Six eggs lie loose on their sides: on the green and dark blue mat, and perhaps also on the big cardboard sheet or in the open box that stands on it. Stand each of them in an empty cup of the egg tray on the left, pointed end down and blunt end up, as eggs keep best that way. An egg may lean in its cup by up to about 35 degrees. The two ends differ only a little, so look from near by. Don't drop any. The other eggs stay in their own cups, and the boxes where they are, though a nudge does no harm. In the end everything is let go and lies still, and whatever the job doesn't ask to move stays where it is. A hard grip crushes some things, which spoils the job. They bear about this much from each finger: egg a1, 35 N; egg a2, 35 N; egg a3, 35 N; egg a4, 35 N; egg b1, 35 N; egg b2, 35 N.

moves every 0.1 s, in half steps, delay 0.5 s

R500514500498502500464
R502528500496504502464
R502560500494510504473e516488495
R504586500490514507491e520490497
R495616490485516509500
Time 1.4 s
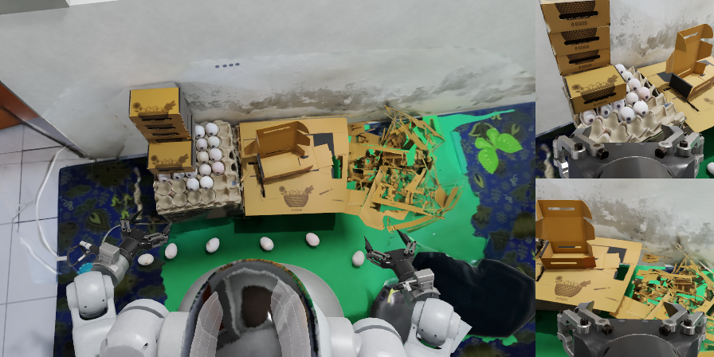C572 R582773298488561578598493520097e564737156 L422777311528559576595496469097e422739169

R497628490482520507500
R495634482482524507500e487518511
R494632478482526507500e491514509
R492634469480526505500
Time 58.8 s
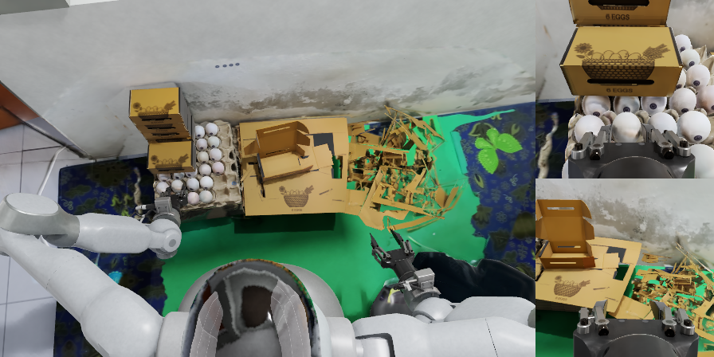C572 R582773298488561578598493520060e625645238 L425816347491569572599498514040e372693286

hold
hold
hold
L500492496
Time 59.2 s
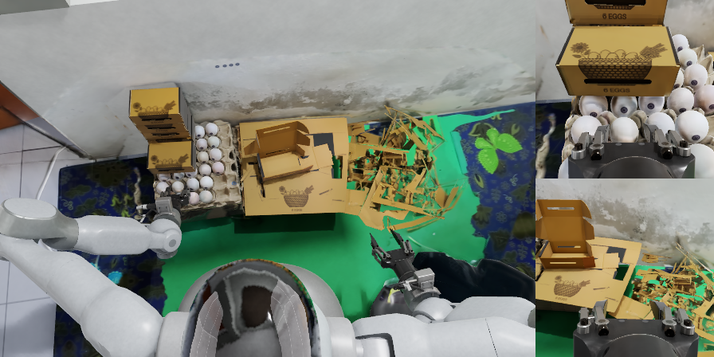C572 R582773298488561578598493520060e625645238 L426817348492568573599498513048e371695284

L501484492
L505464484
L506448475
L509432459500500500532e461484435
L512424447500500498532e458486421
L516430443500500496522
L518434447500500498506
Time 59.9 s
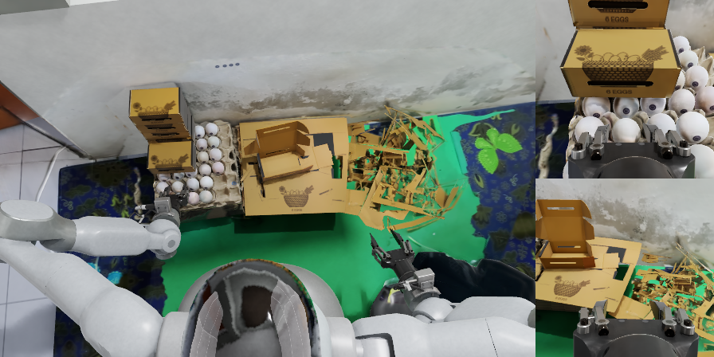C572 R582773298488561578598493520060e625645238 L425814347491568572599499513048e370694281

L513454459
L512470473e487498461
L505486488
L506494496
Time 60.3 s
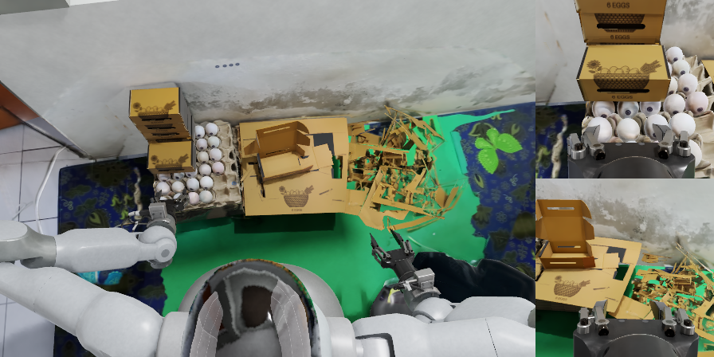C572 R582773298488561578598493520060e625645238 L425801339491568572599499514076e363690270

hold
hold
hold
hold
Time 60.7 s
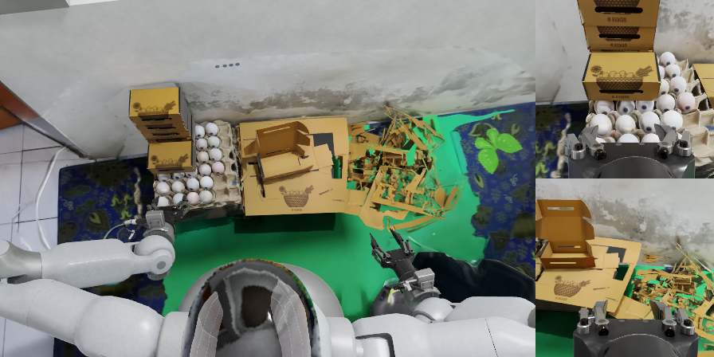C572 R582773298488561578598493520060e625645238 L427793332491568572599499514079e359688261

hold
hold
hold
hold
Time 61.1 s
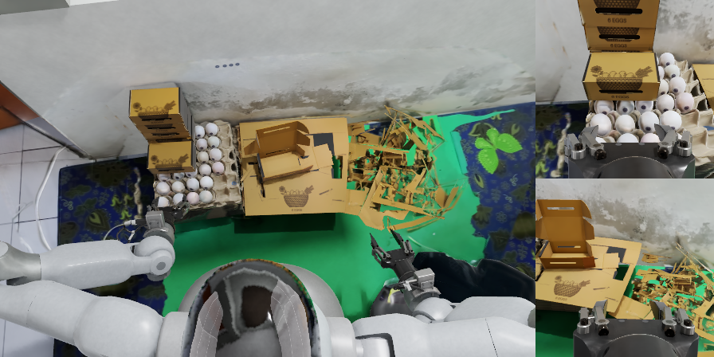C572 R582773298488561578598493520060e625645238 L427793331491568572599499514079e359689260

hold
hold
hold
hold
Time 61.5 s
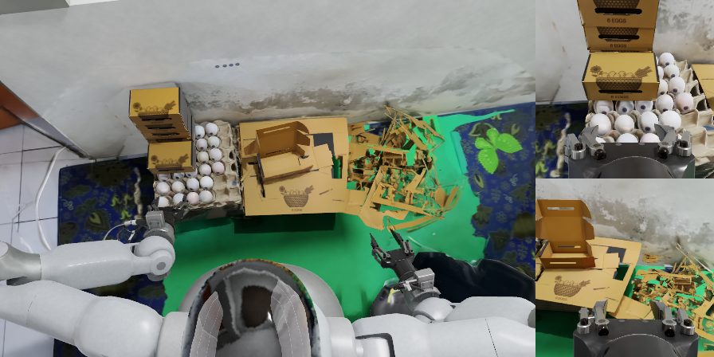C572 R582773298488561578598493520060e625645238 L427793331491568572599499514079e359689260

hold
hold
hold
hold
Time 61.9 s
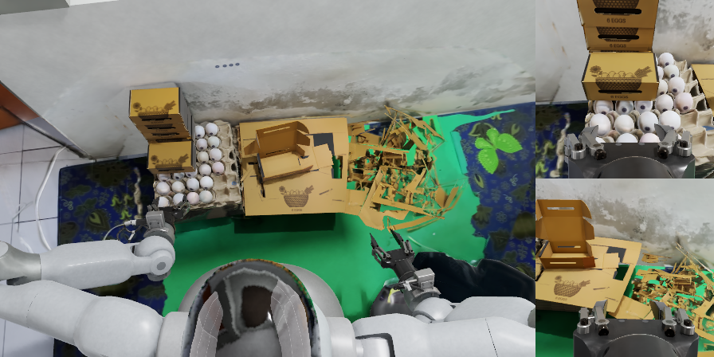C572 R582773298488561578598493520060e625645238 L427793331491568572599499514079e359689260

done
